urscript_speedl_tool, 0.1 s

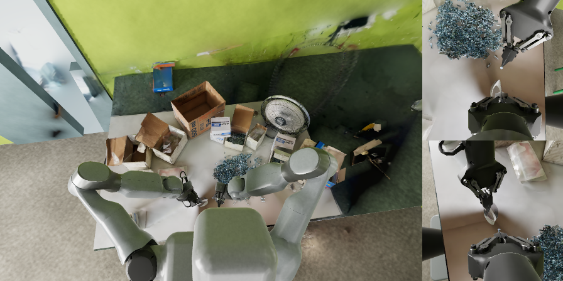R 29 1196 246, -34 94 4, 13 0 99, 2. L -38 1216 227, 48 88 -4, 30 -21 -93, 2. Camera 1288, 1 89 45, 100 -1 0

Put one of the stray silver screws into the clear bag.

speedl(in_tool([0.059, -0.009, 0.017, 0.02, 0.08, -0.05]), a=5) # right
rq_move(255) # right
speedl(in_tool([0.000, 0.000, 0.000, 0.00, 0.00, 0.00]), a=5) # left
rq_move(255) # left
